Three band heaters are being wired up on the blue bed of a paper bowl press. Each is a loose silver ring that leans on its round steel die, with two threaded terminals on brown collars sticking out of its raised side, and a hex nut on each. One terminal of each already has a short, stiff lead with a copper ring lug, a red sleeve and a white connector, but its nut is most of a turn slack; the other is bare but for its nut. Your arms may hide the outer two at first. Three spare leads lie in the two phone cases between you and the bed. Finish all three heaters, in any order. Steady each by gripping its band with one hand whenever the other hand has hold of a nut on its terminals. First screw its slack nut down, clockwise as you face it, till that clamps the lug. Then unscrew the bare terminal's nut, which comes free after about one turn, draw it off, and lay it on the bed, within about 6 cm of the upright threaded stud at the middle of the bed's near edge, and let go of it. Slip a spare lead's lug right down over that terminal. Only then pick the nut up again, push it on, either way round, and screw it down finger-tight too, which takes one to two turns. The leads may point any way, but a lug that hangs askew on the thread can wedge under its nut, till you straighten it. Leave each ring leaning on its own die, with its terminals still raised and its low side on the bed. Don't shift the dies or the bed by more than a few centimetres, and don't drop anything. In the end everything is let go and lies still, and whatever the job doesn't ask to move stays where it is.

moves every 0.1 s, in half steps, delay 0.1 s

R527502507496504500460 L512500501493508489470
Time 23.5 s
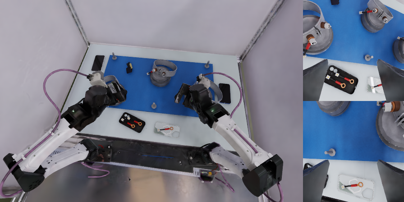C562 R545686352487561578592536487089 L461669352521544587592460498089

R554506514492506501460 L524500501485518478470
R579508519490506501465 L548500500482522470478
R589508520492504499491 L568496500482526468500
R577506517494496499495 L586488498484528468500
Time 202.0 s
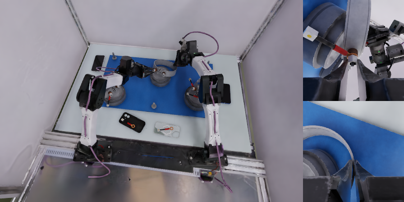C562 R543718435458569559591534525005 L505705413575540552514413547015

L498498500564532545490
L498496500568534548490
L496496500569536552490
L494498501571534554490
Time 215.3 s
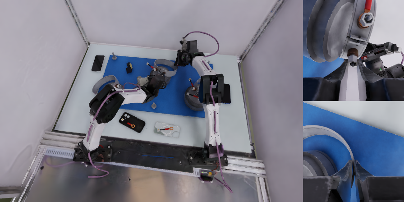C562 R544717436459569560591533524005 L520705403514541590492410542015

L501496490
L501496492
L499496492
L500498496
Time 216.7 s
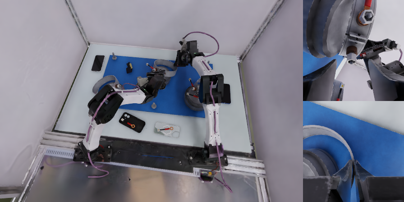C562 R543718435458569559591534525005 L520704402518541590492410543057

R502500504 L490498481506510530500
R502500504 L489496475507514541500
R504500503 L492500481513526573500
R504500503 L495504489518538601500
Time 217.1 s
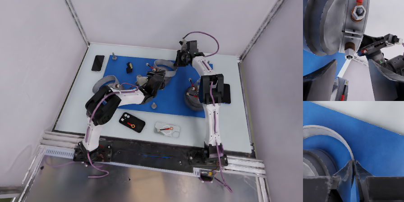C562 R543718435458569559591534525005 L520701399519540590508408539057

L494510497521546622500
R504500502 L494508503524550632500
L497500506526552636500
L497504504527554640500
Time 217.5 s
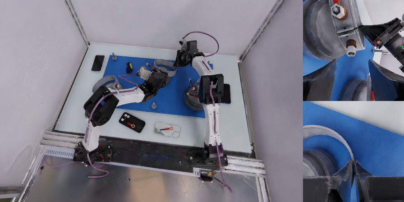C562 R543718435458569559591534525005 L520701399519540590563425521057

L494512503527554644500
L490522503526552646500
L489534505526552648500
L487544508524550650500
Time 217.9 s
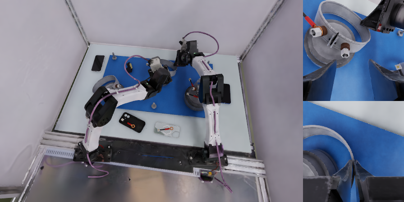C562 R543718435458568559591534525005 L522696398521538590596475488057

L487550508524550650500
L487546506524550650500
L489536507526550648500
L489530509528550646500
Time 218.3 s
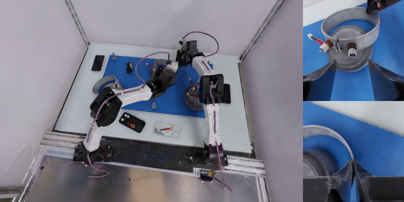C562 R543718435458568559591534525005 L522699397520540589583541463057

L497526508523540622500
L505528507520530598500
L507526511515524579500
L505526511514520569500
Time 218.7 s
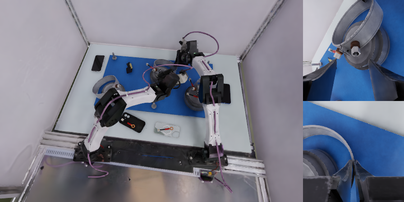C562 R543718435458568559591534525005 L522699397520540589543578455057

L498528518511516561500
L495528525510512553500
L495528525509506539500
L499530524507502527500
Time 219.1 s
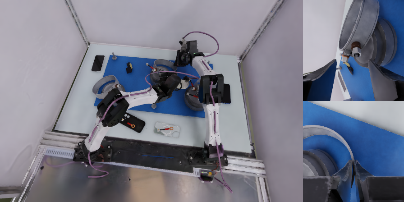C562 R543718435458568559591534525005 L522700398519541589516588456057

L501530524506498517500
L501528528505496509500
L502528530505494505500
L499526526504492502500
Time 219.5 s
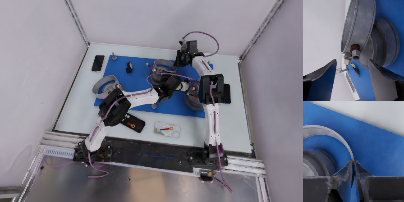C562 R543718435458568559591534525005 L523702399519542589507590456057

L497524525502492500500
L492524521502492500500
L492522521502492498500
L494524519502492498500
L494524519502492498500
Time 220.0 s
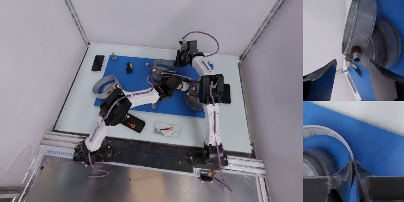C562 R543718435458568559591534525005 L524702401519541589507590457057

L496522515502492498500
L495516511502492498500
L497504504502494498500
L500494502
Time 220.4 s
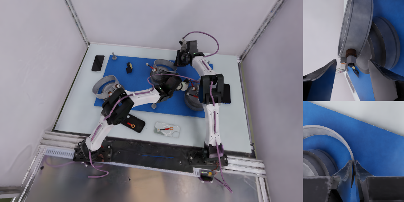C562 R543718435458569559591534525005 L523706402516541590507590457057

L500492500
L500494500
L500498498
hold
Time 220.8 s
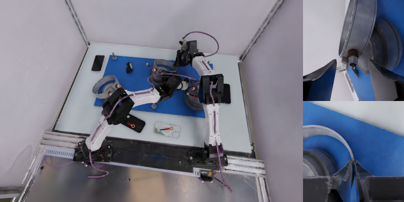C562 R543718435458569559591534525005 L523705403515540590509590458057

hold
L500500498503512526460
L500500498508522551460
L502502496508522549460
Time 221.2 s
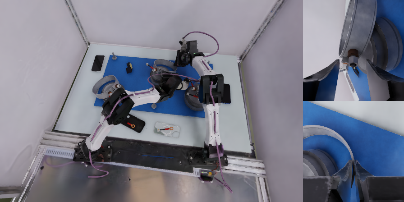C562 R543718435458569559591534525005 L523704403515540590503591459019

L503504492507518537481
L503500494505512522485
L503500494504508514485
L502500496499498494485
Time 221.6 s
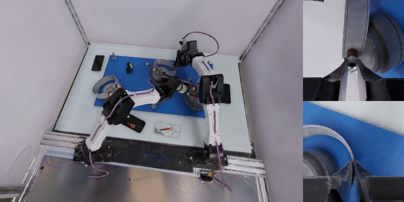C562 R543718435458569559591534525005 L523705403516541590488591460016

L498498498497492478490
L498498498493482457490
L498496498491474439490
L498496498487470427490
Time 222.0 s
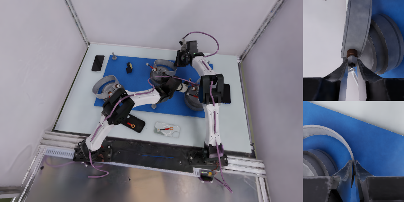C562 R543718435458569559591534525005 L523705403516540590504591459015

L496494498485468421490
L498496496482468418490
L496496497480468416490
L496496497479466412490
